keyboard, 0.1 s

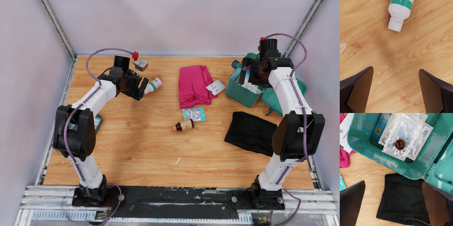R 337 795 603, 7 83 55, 98 3 -17, 85. L -163 862 612, 30 77 56, 85 5 -53, 68. Camera 979, -1 87 50, 100 1 0

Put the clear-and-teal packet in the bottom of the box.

R> a4 f5 s9 q2 L> d9 f2 w12 e1
